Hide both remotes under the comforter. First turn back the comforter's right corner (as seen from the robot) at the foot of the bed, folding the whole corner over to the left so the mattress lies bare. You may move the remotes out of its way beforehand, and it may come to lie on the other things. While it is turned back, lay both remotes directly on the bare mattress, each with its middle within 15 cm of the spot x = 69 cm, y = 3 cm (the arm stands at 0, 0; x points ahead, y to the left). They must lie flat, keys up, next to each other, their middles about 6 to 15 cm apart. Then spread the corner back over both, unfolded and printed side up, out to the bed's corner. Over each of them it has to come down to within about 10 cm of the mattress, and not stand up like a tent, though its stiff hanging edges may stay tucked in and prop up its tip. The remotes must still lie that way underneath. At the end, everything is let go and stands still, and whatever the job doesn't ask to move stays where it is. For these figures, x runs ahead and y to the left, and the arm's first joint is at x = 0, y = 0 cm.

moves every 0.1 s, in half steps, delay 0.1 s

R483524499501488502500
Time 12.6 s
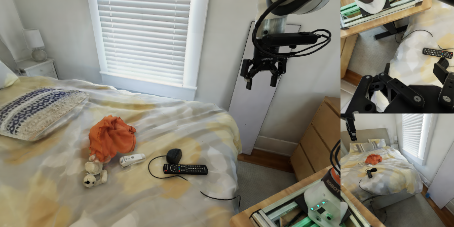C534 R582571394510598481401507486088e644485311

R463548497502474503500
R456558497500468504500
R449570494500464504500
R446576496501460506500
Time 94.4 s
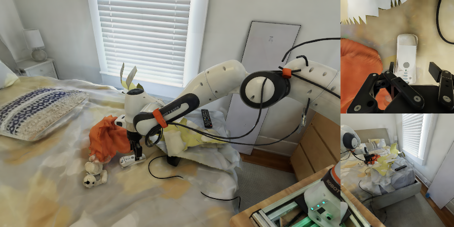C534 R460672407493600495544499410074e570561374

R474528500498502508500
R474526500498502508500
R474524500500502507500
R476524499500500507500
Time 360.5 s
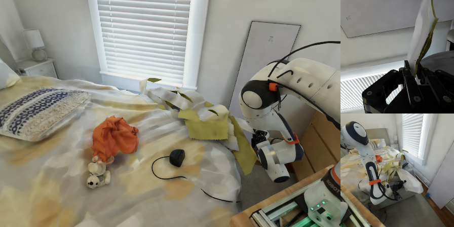C534 R635674465503502600477597499022e586562393

R486490466469502519516
R487488472472502515506
R489486479478502514500e497430483
R490488492485500510500e492452484
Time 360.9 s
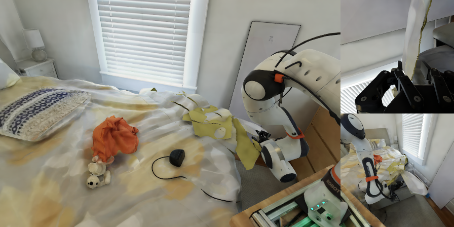C534 R634674458503515599470594486044e585554392

R491490496486498508500
R490494499488498507500
R493494500486498508500
R494494501486500508500
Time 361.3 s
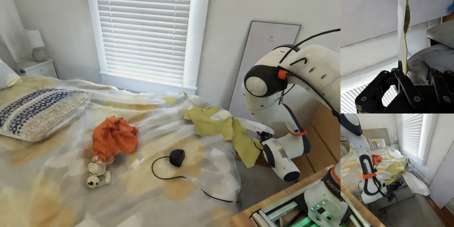C534 R634674454503522598467592480044e584549389

R494492501486500508500e492466484
R493490507491500508500e487474480
R489490512494498506500
R486492516496496505500
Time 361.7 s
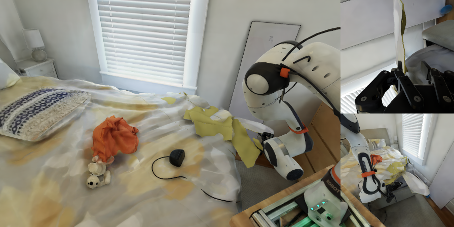C534 R635674451504527596465591476044e583547387

R491494520
R495494522
R495494522
R494496520
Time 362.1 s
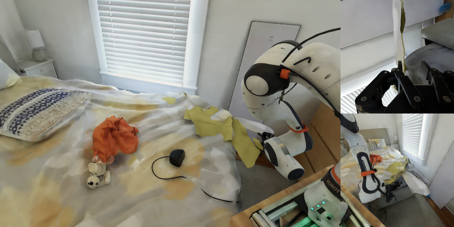C534 R634673451502528596465590475044e581546386

R493498516
R495502510
R497504507
R501504502
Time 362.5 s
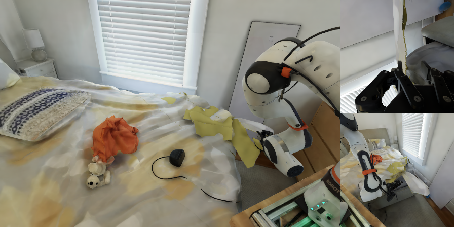C534 R633673453501528596464589474044e582544386

R503504501
R504504500
R504504500
R503504501
hold
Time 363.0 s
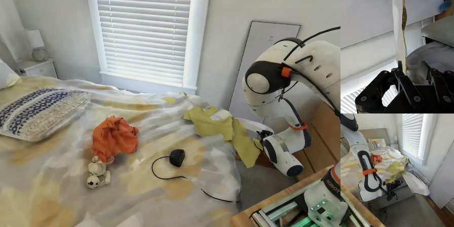C534 R633673454502529596463589474044e582544386

hold
hold
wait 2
R513510509509496492505
R527518521518492484505
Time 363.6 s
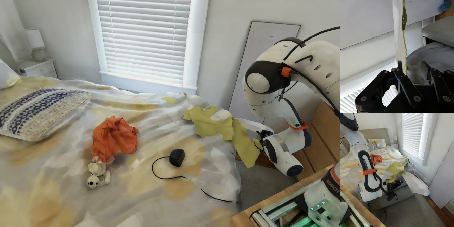C534 R633673454502528596463589474044e582546387

R541524531527488479507
R553528535532488475500
R553530540535488473507e499650510
R550528542537486472505e508648509
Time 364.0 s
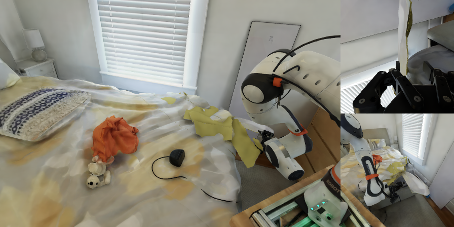C534 R638676458499519598472594481053e583556389

R532520548528488478500
R521512553523492483500
R508500559517496489500
R500488561516498492500
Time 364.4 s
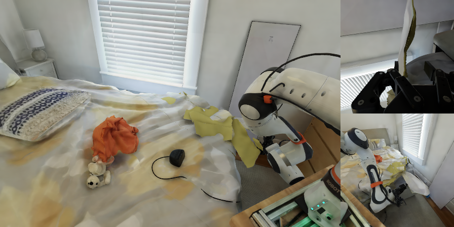C534 R643681464495509599482598490057e585571391

R500484545513500494500e515506512
R501488539510500496500e516502514
R502492534507500496500
R501492532507498496500
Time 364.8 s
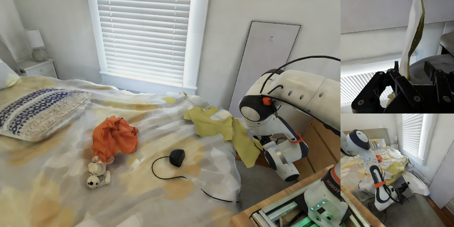C534 R643680470494504600484599495057e587573393

R500494526504498495500
R498496523
R498500520
R498500523
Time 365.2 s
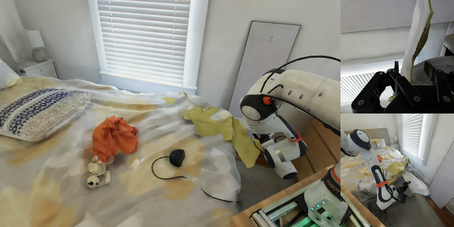C534 R643679474494502600484599497057e588574394

R498500523502498496500
R499500524
R500500519
R501502513
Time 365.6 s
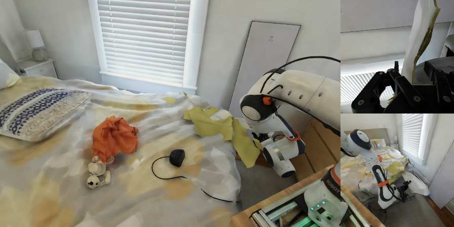C534 R643679477494501600485599498057e589574394

R500502507
R500500504
hold
R499500503
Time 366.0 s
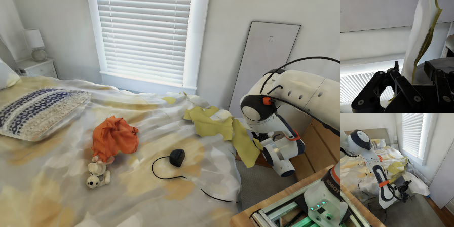C534 R643679478494501600485599498057e589574394

hold
hold
hold
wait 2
R497500499500500500460
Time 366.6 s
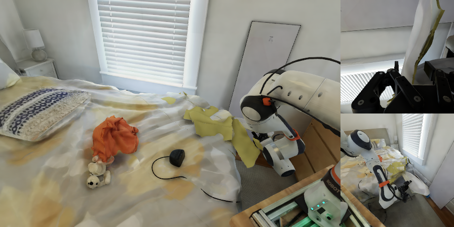C534 R643679478494501600486599498057e589574394

R497500499500500500460
R497500499500500500460
R497498499500498500460
R497498499500498500468
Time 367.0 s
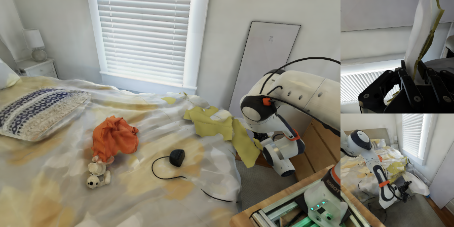C534 R643679478494501600486599498027e589574394

R497500499500498500479
R500502496500500500487
R499504494500500500491
R499504494500500500491
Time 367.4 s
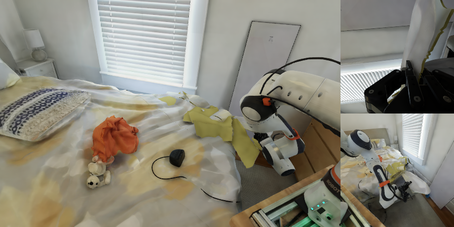C534 R643678479493501600486599498009e589574394

R500502493500500500491
R500502493
R500502493
R501502494
R501502494
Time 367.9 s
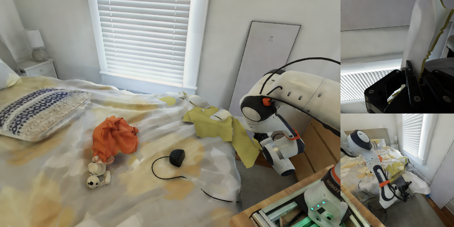C534 R643679479493501600486599498009e589575394

R501502494
R501500494
R502500496
R502500496
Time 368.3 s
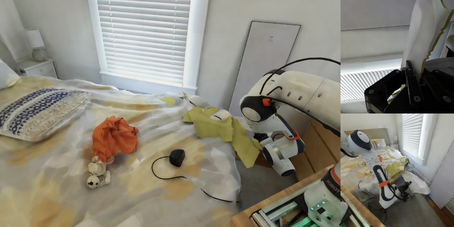C534 R642679479493501600486599498009e589575394

R502500496
R502500496
R502498496
R503498498
R503498498
R503498498
R503498498
R503498498
R503498498
R504482500502500515491
R506466501505500530491
R508454505506498543491
R512444511507498550491
R520448521506500539491
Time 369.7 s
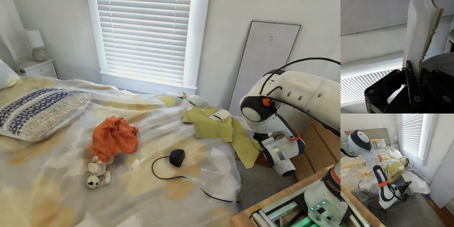C534 R642677478491499600474597499008e589575394

R530450529503502527491
R537454536502504518491
R542454540502504515491
R545456542504504514491
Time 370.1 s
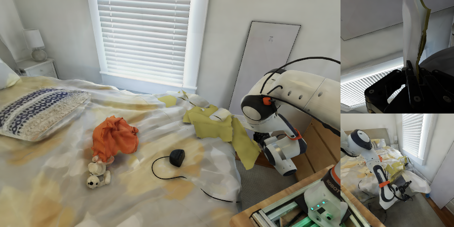C534 R643676479490498599466594498008e590574395

R542458540504506514491
R543460542503506512491
R545460542503506512491
R549460547503506512491
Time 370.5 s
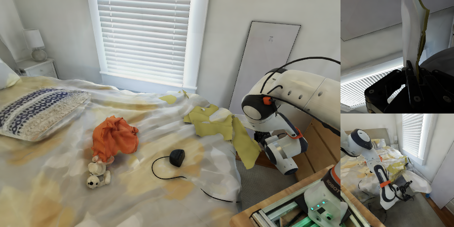C534 R644675480489498599466594498008e591574396

R552460550505506511491
R551460548505508511491
R547462546504508514491
R543466542504508514491
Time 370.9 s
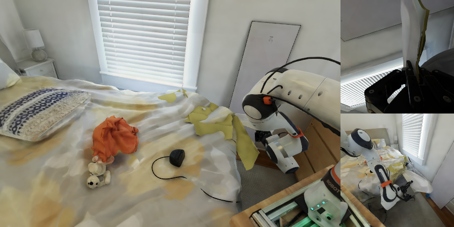C534 R645675481489498599466594498008e591574396

R539468539503508512491
R537468536503506512491
R536468534503506512491
R532472532502506511491
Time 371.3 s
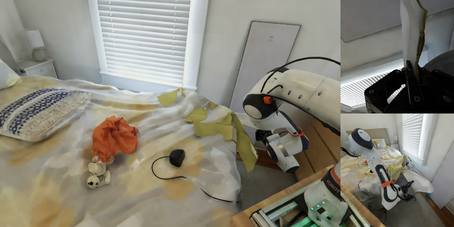C534 R647673483490497599465594499009e593573397

R521478522501506509491
R509488511500504504491
R497496499
R489504493
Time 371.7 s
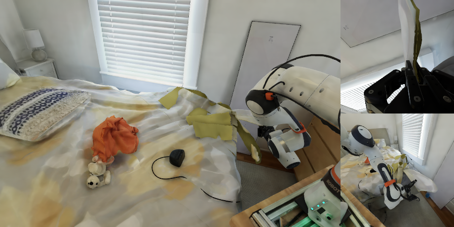C534 R652670487492496600461592501010e596571400

R486506490
R487506491
R489502493
R491498496
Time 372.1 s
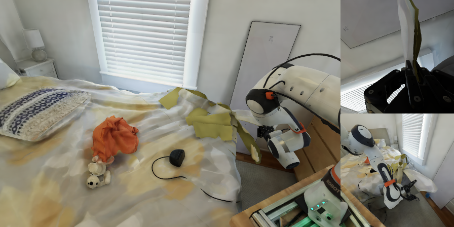C534 R651671487493496600460592500010e596571400

R493496497
R493496497
R494496499
R496496500
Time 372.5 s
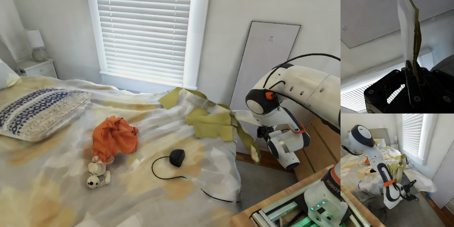C534 R651671486493497600460592500010e596571400

R498496501
R498496501
R499496503
R499496503
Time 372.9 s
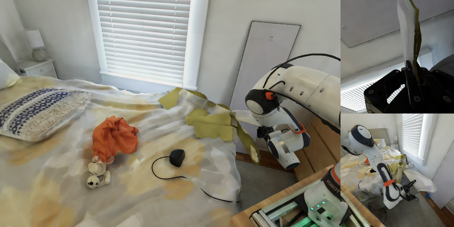C534 R650671486492497600461592500010e595571399

R499496503
hold
hold
hold
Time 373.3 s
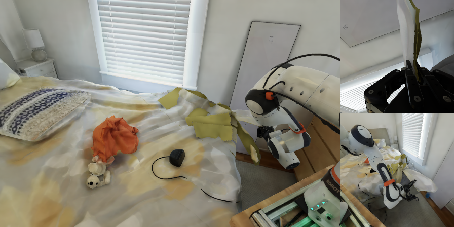C534 R651670486492497600461592500010e595571399

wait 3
R498494501
R498486501
R497476502
R496470500
R494466499
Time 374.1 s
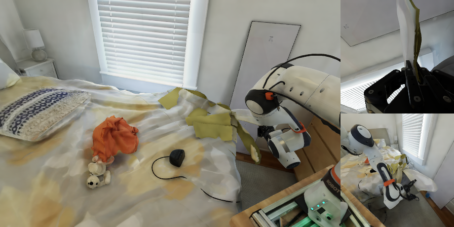C534 R651669486492496600462593501010e595570399

R494464499
R494472499
R494482499499500506490e489482493
R494490499497500507490e491486494
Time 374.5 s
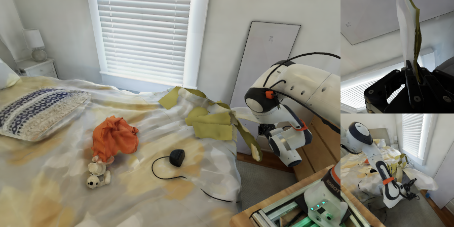C534 R651665486492495600463593501010e593568398

R496494500497500507490
R496496500
R496496500
R498498501
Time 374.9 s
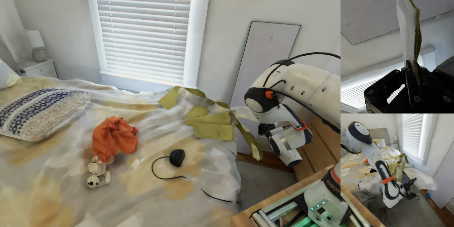C534 R650664486492495600462592501010e593567398

hold
hold
hold
hold
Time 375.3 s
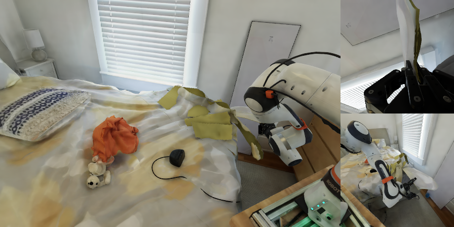C534 R650664486492496600461592501010e592567398

hold
hold
hold
hold
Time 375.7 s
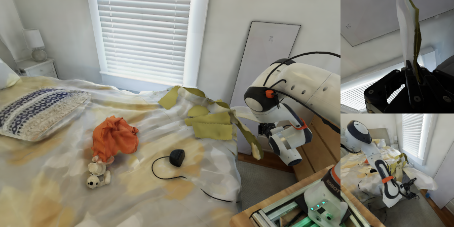C534 R650664486492496600460592501010e592566398

hold
R503516505501500497490
R505530508501500494490
R510546513500500493490
R514558515501500490490
R514566515500500486490
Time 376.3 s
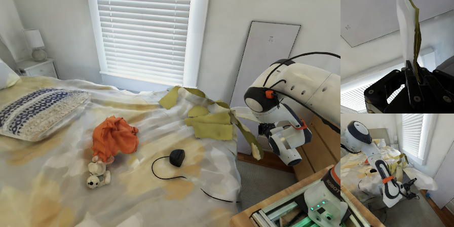C534 R651665486493497600461592500010e593567398

R510566513501498483490
R506556510501498483490
R501550506500498481490
R498546504501498478490
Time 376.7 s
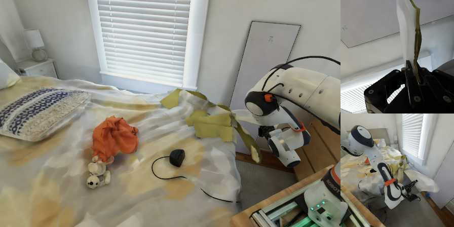C534 R653671488494498600465594500010e595572399

R497546502500498477490
R497544502499498475490
R498544501499498475491
R498544501499498475492
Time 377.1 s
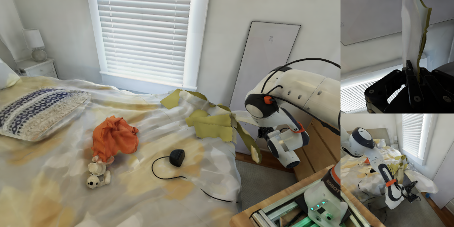C534 R654674488494500600472596498008e595574399

R498542501500496477492
R496538500499496479492
R494534499499496484493
R494532499500496486493
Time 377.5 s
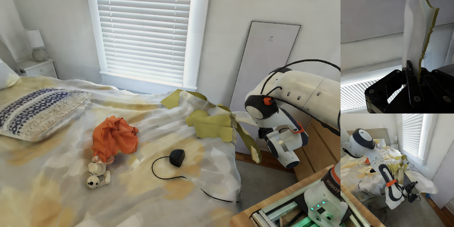C534 R654676489494501600476597498007e595575399

R493532497500496486493
R493530497500496486493
R493528497500496488493
R495522496500498493493
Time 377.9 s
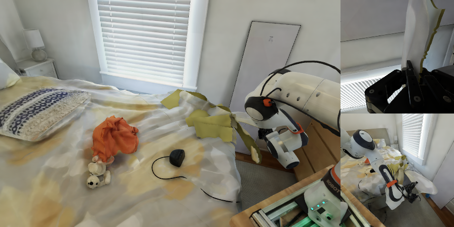C534 R654677489493501600480598497007e595577399

R495514496
R497506495
R497502495
R498500497
